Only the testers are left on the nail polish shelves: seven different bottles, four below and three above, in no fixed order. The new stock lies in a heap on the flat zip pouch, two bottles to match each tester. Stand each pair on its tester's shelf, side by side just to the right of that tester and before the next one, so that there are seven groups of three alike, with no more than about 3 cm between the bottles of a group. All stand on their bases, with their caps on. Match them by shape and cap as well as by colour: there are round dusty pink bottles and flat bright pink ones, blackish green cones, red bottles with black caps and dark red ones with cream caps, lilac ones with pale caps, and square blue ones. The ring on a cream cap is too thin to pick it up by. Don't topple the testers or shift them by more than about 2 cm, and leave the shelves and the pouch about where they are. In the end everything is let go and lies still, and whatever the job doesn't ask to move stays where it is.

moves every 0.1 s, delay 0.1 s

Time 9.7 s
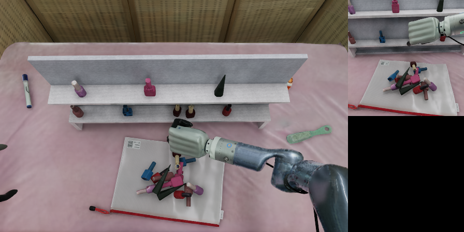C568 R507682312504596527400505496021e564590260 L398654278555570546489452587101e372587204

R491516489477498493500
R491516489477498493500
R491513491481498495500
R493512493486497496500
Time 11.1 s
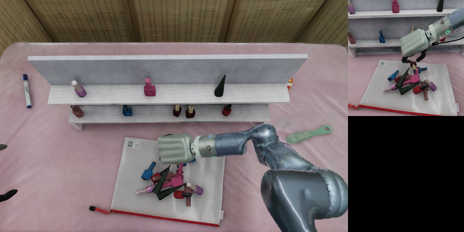C568 R502696298514597482401512489021e550595261 L398654278555570546489452587101e372587204

R499515496
R499511501
R499508500
R500504500
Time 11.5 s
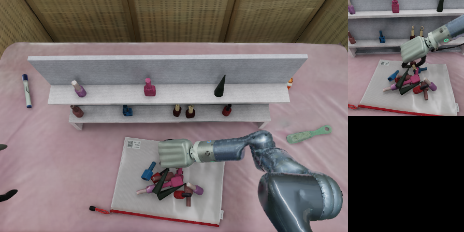C568 R502701297514597481401512490021e550599261 L398654278555570546489452587101e372587204

R500502500
R500501501500500500475
R500501500500500500475
R500501499500500500493
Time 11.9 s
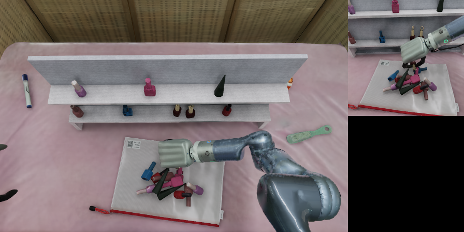C568 R502702297514597481401512490010e550600261 L398654278555570546489452587101e372587204

hold
hold
hold
R500491500
R500481500
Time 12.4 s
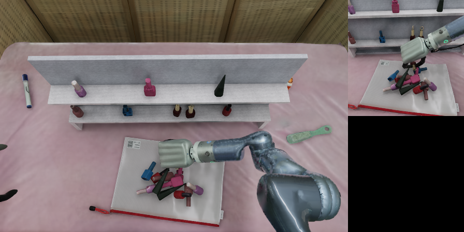C568 R502702296514597481401512490010e550598261 L398654278555570546489452587101e372587204

R502467503499507501496
R505460504496514503496
R510467505494521507496
R514478505494525510496
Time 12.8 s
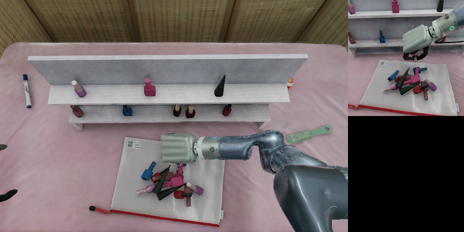C568 R504689298508597476400509503010e554587261 L398654278555570546489452587101e372587204

R517488504494526511496
R516491506494526511496
R516493506494526512496
R516494507495526512496
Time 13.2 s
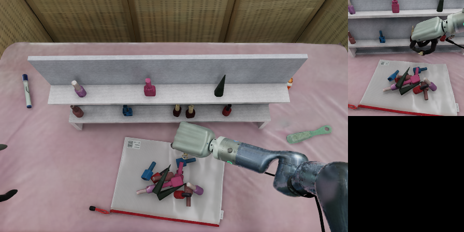C568 R511684300483594470408496539010e566584259 L398654278555570546489452587101e372587204

R514496506496524512496
R511495506496521511496
R505496504498512507496
R500497502500503503496
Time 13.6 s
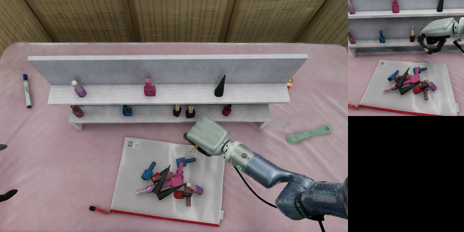C568 R517683302461588473426487566010e574586256 L398654278555570546489452587101e372587204

R499498501
R500499501
R500499502
R500499502
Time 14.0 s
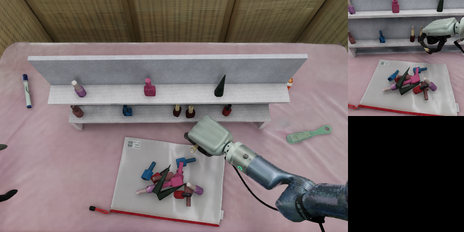C568 R517683302459587474427486567010e575587256 L398654278555570546489452587101e372587204

hold
hold
hold
R501499503500509505496
R502498505499518510496
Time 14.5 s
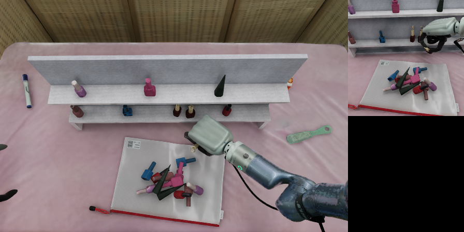C568 R517683303457587476429484568010e575588255 L398654278555570546489452587101e372587204

R503499503497523514496
R503499503498524515496
R506499505498525515496
R506498506498525515496
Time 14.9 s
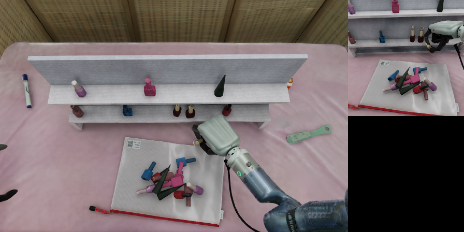C568 R519682306437577491458476587010e579597253 L398654278555570546489452587101e372587204

R508497508499524515496
R508497507499524515496
R510496508499525515496
R509495509499525515496
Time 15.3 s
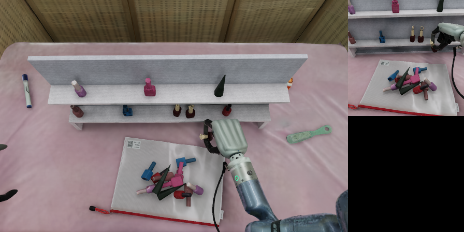C568 R524682309424563515497472596010e580608249 L398654278555570546489452587101e372587204

R509495510499525515496
R509494510499525515496
R509494511499525514496
R508493511500526514496
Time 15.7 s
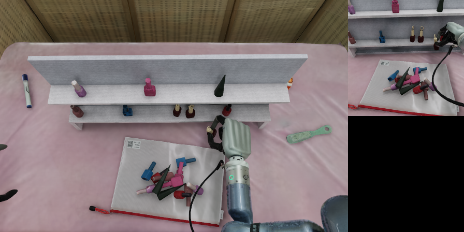C568 R528680314424545546541479589010e574620246 L398654278555570546489452587101e372587204

R504493509500526514496
R501493508499525514496
R495493507499525514496
R491493506500526513496
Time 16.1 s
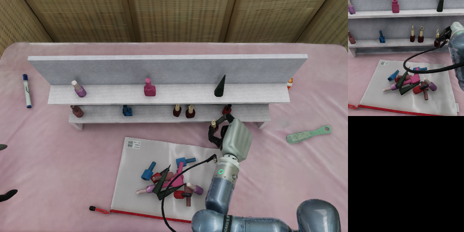C568 R529677317435534569570489571010e564627246 L398654278555570546489452587101e372587204

R484499510500521511496
R482504516499517508496e450494508
R490504521499509504496e467487511
R496500525
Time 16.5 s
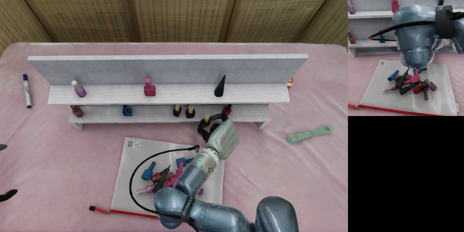C568 R522678322452526584587501549010e546629247 L398654278555570546489452587101e372587204

R503501523
R500502519
R500505512
R499506507e493493504
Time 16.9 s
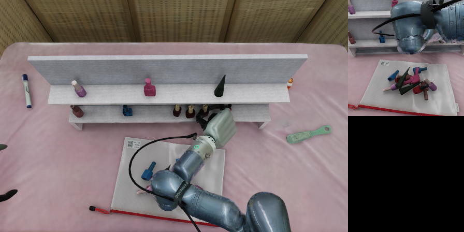C568 R523678330453526584587500548010e541626249 L398654278555570546489452587101e372587204

R499505502e496493504
R500500502
hold
hold
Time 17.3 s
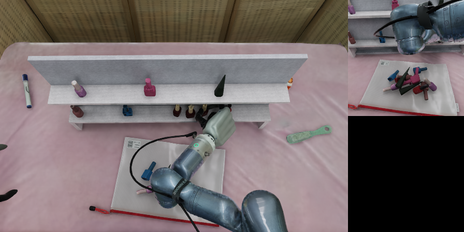C568 R523680330453526585588500548010e540625250 L398654278555570546489452587101e372587204

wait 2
R499500500500500500525
R500500500500500500525
R500500500500500500514
R500500500500500500505
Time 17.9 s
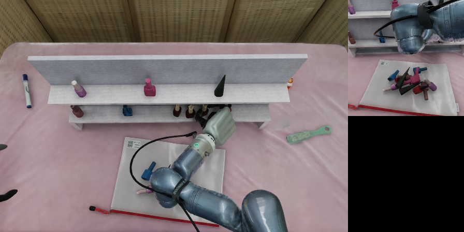C568 R523679331453526584587500548021e540624250 L398654278555570546489452587101e372587204

R504494494e508492506
R507488487e515489509
R514486478495499499500
R516489470490498499500
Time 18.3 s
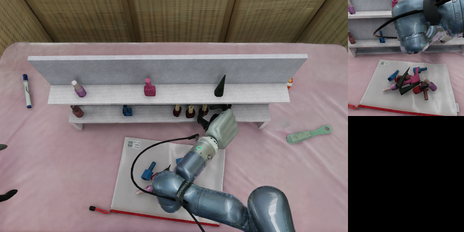C568 R525677327453528584587501549022e545622252 L398654278555570546489452587101e372587204

R517499465489489495500
R514511462490480492500
R515516461492475490500
R512515464494474490500
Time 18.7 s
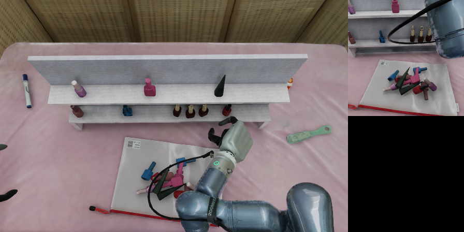C568 R532679311439545565574501568022e563617252 L398654278555570546489452587101e372587204

R510513467496473489500
R508511469497473489500
R508508472498473489500
R507507474498473489500
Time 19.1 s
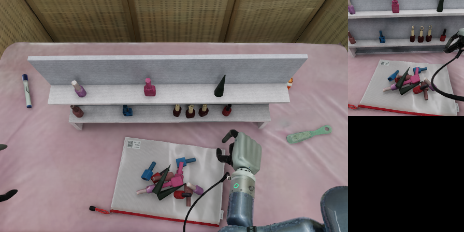C568 R535682301428556541547496588022e575611251 L398654278555570546489452587101e372587204

R506506477499473490500
R505505480500473490500
R504504482500473489500
R503503484500473490500
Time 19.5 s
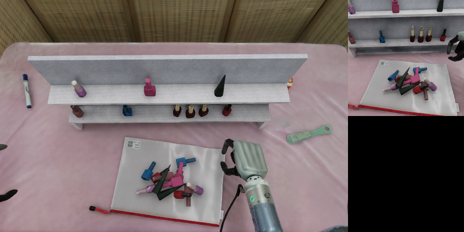C568 R536684291427568508504491600022e583600250 L398654278555570546489452587101e372587204

R502501486501473490500
R503501488502474489500
R501500490502474490500
R501500491502473491500
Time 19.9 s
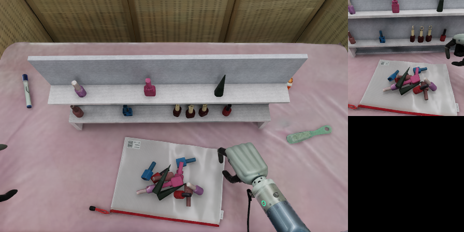C568 R535684286436575486469491595022e585590250 L398654278555570546489452587101e372587204

R501500493503473490500
R501500494503473490500
R499498495503473490500e493481502
R500499496504473490500e491483503
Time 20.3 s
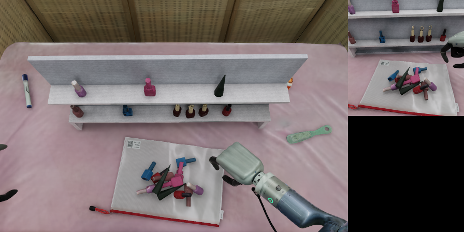C568 R534684282455583466434495575022e583582251 L398654278555570546489452587101e372587204

R499498497503473491500
R498498497503472490500
R498498499504472490500
R497498499504473491500
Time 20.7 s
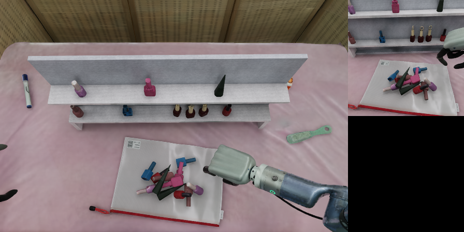C568 R532683279485589456408504539022e575576254 L398654278555570546489452587101e372587204

R496498498504473492500
R494497497503472492500
R494498498503472491500
R494498499503472492500
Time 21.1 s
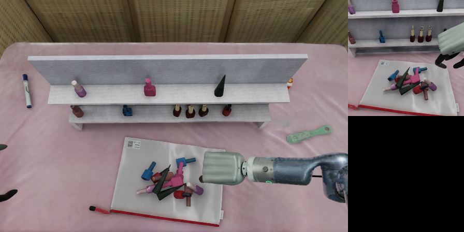C568 R531682278510590458401514506022e567574257 L398654278555570546489452587101e372587204

R494498498503472492500
R494497498503472492500
R492497497503472492500
R493498497503472492500
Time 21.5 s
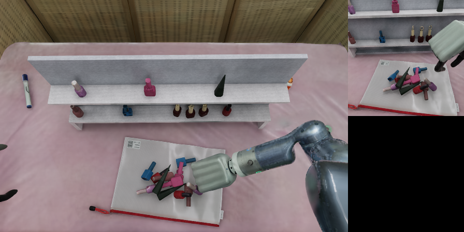C568 R528681277535589471409526468022e555573259 L398654278555570546489452587101e372587204

R493498497502472492500
R493498497502472491500
R492498497503472491500
R493498497502473492500
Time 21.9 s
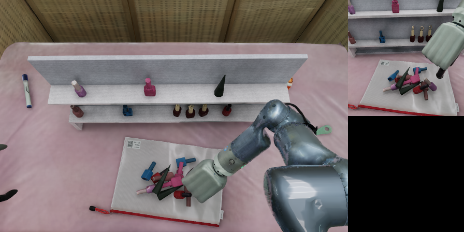C568 R526680275553584492432537437022e542574260 L398654278555570546489452587101e372587204

R494498496502473492500
R493499496502472492500
R493499496502472492500
R494499496502472491500
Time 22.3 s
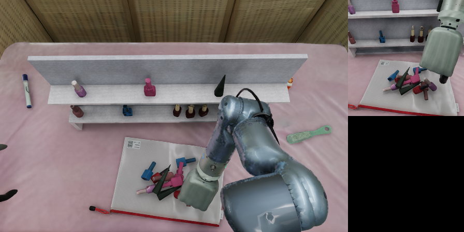C568 R523680274561576521471547417022e528575256 L398654278555570546489452587101e372587204

R494499495502473491500
R494499495502473491500
R496499494502472491500
R496499493502472491500
